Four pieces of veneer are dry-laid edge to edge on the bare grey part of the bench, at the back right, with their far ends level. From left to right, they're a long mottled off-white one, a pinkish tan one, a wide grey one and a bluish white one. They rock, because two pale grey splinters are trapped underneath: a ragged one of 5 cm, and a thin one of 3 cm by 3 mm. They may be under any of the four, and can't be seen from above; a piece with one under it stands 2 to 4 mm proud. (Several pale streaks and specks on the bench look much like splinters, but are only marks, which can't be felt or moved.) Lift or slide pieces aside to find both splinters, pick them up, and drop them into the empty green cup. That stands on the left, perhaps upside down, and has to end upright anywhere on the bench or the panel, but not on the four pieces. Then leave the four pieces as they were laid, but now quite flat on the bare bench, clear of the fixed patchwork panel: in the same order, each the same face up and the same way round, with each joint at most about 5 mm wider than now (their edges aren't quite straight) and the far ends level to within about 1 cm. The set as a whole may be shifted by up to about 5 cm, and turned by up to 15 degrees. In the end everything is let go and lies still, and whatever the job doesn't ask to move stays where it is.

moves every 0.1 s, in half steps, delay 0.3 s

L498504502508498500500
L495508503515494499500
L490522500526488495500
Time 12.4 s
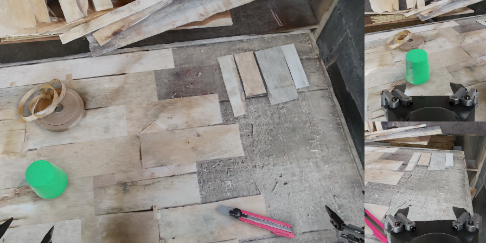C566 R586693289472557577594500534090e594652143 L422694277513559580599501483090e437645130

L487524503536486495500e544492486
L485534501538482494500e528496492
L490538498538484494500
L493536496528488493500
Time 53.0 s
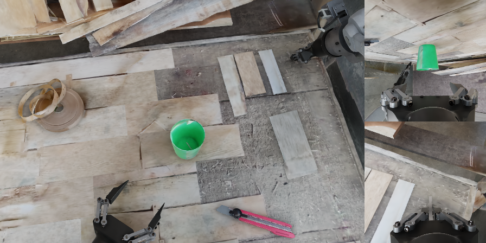C566 R579718395477589540586499551008e599602292 L484686289552527581416501554089e374620199

R500500500500500500495
R500482500
R500464500
R484444491
R467434481
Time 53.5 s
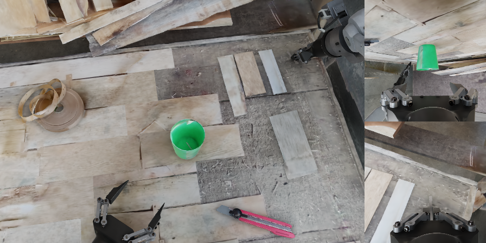C566 R580718395477589540586499551006e599601291 L484686289552527581416501554089e374620199

R430442451
R408454430
R391458414
R391458414
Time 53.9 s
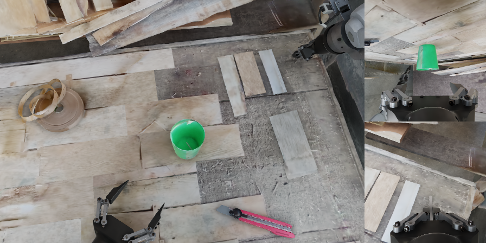C566 R577710391479589540586498550006e602592289 L484686289552527581416501554089e374620199

R393456417e501440478
R393456417e494444480
R397458416
R397458416
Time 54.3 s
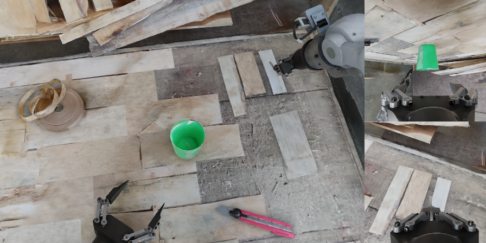C566 R559703375479589540587498550006e606580283 L484686289552527581416501554089e374620199

R393456417
R393456417
R395460415
R395462415
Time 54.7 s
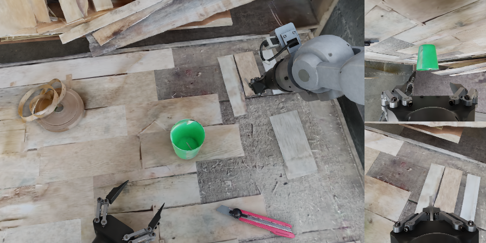C566 R541697358479589540587498550006e605571280 L484686289552527581416501554089e374620199

R395472415
R395480415e462496517
R409494424e465510521
R420504434
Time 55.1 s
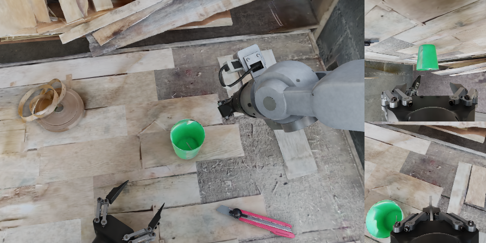C566 R521691341478589540586499550006e599565280 L484686289552527581416501554089e374620199

R453520462
R475530485
R494520499e503528513
R497502504e509518506
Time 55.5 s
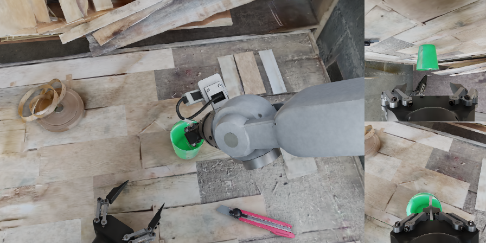C566 R506691327478589540586499551006e592566284 L484686289552527581416501554089e374620199

R494492509
R493492507
R494492507
R494492507
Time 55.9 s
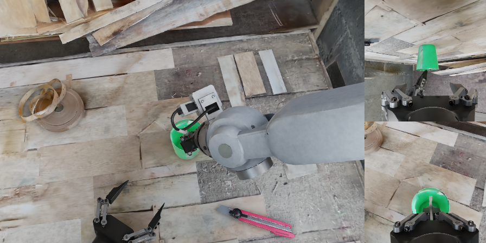C566 R504695325478589539586499551006e591570287 L484686289552527581416501554089e374620199

R496494507
R499496506
R499496504
hold
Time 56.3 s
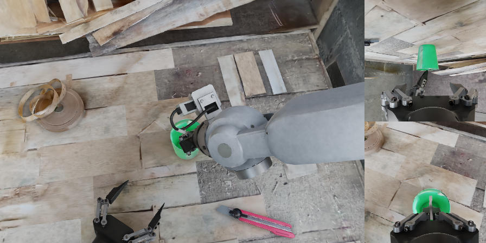C566 R504695325477589539586499551006e591570287 L484686289552527581416501554089e374620199

hold
hold
hold
R500500500500500500517
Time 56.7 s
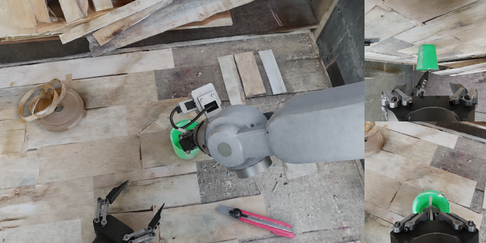C566 R504694326477589540586499551006e591570286 L484686289552527581416501554089e374620199

R500500500500500500517
R500500500500500500514
hold
hold
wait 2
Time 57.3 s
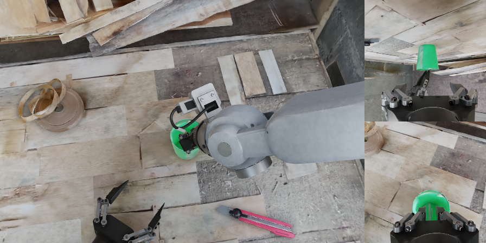C566 R504694326477589540586499551021e591570286 L484686289552527581416501554089e374620199

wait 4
R513494509500502500528
R527488518500504500528
R558492536500508500520
R580500549500512500505
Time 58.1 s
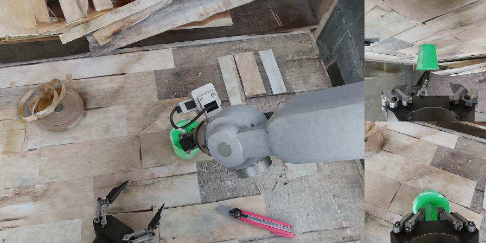C566 R504694326477589540586499551025e591570286 L484686289552527581416501554089e374620199

R598512561498514498500e564522478
R601522566498514498500e561530482
R603536566500516500500
R604544562500516500500
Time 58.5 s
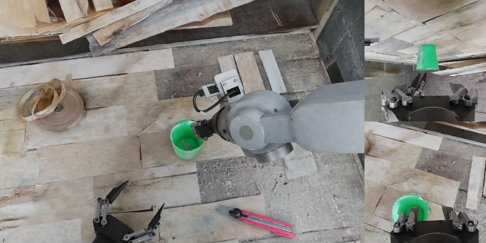C566 R516693334479589541589499546049e599570283 L484686289552527581416501554089e374620199

R606546561498516500500
R606546562498516500500
R606546562498516498500
R606546562498516498500
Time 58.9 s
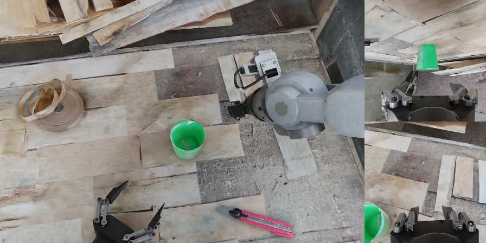C566 R535698347483589543593499537049e609575280 L484686289552527581416501554089e374620199

R598542559500514500500e523540499
R593540554500514500500e521540498
R568532536498510500500
R543520527500506498500
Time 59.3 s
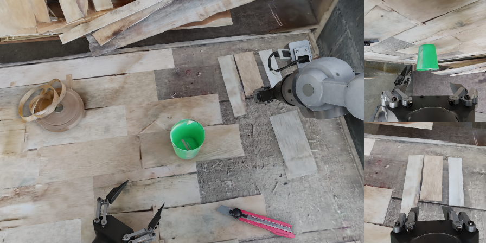C566 R555706360488589545596499527049e613581279 L484686289552527581416501554089e374620199

R522512513
R508508500
R501506496
R501506496
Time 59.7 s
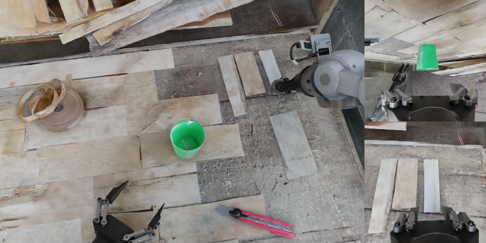C566 R567711368491589546598499521049e616586279 L484686289552527581416501554089e374620199

R501504496
R501504496
R501504496
R500504498
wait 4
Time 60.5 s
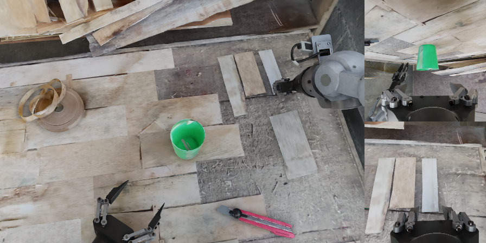C566 R568712367491589545598499521049e616587279 L484686289552527581416501554089e374620199

R499508506
R498516512
R495522515
R494520519
R495516513
R499512506
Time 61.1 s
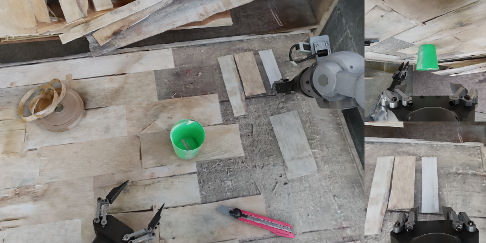C566 R567714368491589545598499521049e614588280 L484686289552527581416501554089e374620199

R500508502
R498506502
R498504502
hold
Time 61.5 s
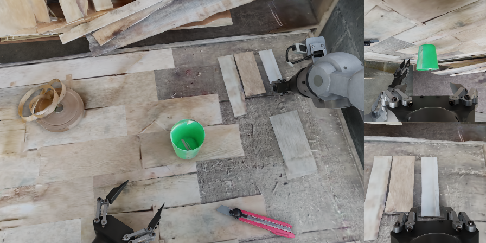C566 R567718370492589545598499521049e613590282 L484686289552527581416501554089e374620199

hold
hold
hold
hold
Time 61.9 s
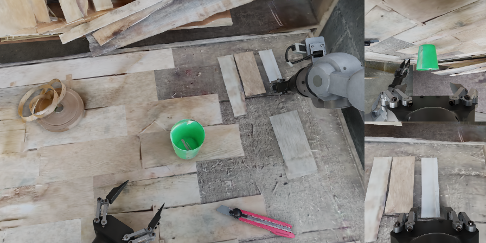C566 R567718371491589546598499521049e612590283 L484686289552527581416501554089e374620199

hold
R500502498498500500474
R500502498498500500474
R504502499500500500481
R505502497500500500486
R505502497500500500486
R504502499498500500486
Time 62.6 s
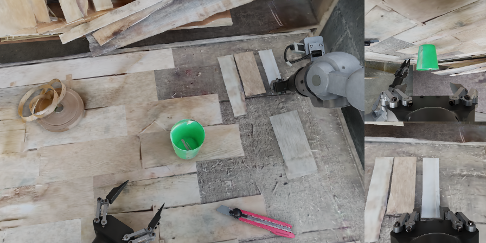C566 R566718371491589545598499522038e612591283 L484686289552527581416501554089e374620199

R504484499
R504468499
R528462512
R548464526
R573480531504502501490
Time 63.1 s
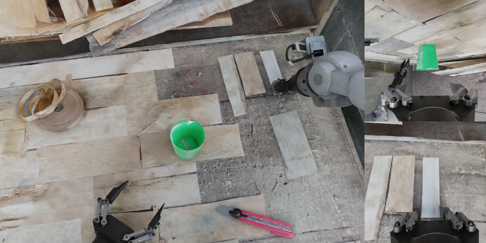C566 R568717370492589544598499521038e613590282 L484686289552527581416501554089e374620199

R577488534
R550504527
R525518517
R500512508
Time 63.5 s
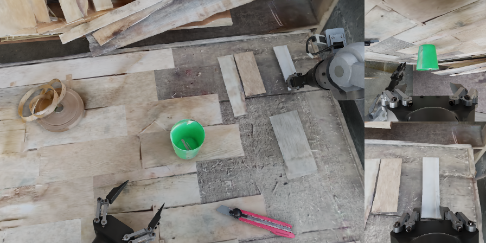C566 R578714373491589544598499522038e616589279 L484686289552527581416501554089e374620199

R496498509
R494488511
R494490511
R494490511
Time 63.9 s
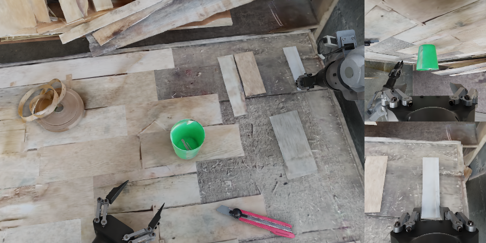C566 R584717374492590544598499521038e617591279 L484686289552527581416501554089e374620199

R494490511
R494490507
R495492505
R497496504
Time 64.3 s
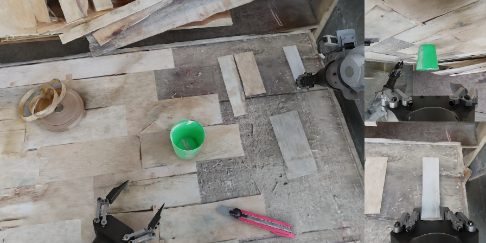C566 R584717374492589544598499521038e617591279 L484686289552527581416501554089e374620199

hold
hold
hold
R500504498
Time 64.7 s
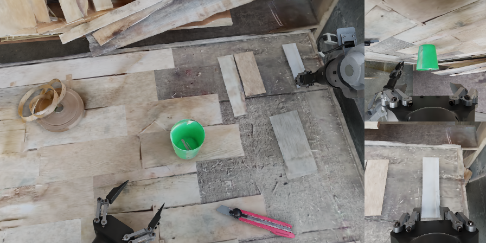C566 R583716375491589545598499521038e617591279 L484686289552527581416501554089e374620199

R500510498500496500490
R501514496
R505516497
R504510499
R502506498
R503504496
R503504496
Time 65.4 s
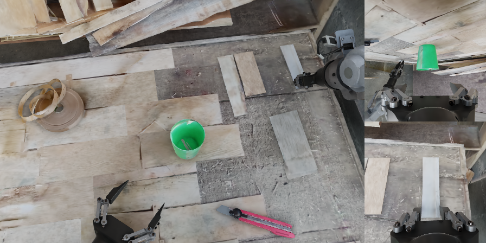C566 R583718375490589545597499523038e617591280 L484686289552527581416501554089e374620199

R505504497
R505504497
R502504498
R502504498
R503504496
R502504498
R502504498
R502502498
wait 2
R502502498
hold
R502502498500500500514
R502502498500500500508
R500502498500500500505
R496502497
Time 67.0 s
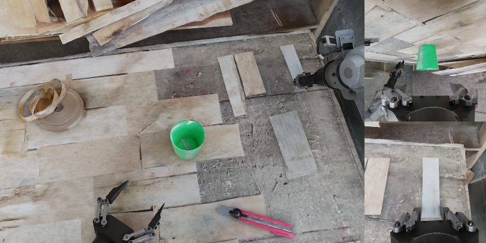C566 R583718375490589545597499523038e617592280 L484686289552527581416501554089e374620199

R496502497
R496502497
R496492497
R496482497
R496472497
R497464505
R494472509
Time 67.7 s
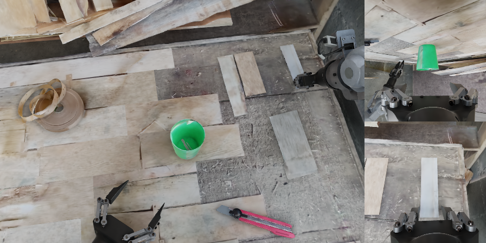C566 R584718375491589545597499523045e617591279 L484686289552527581416501554089e374620199

R494484509
R494490507
R496490507
R496490507
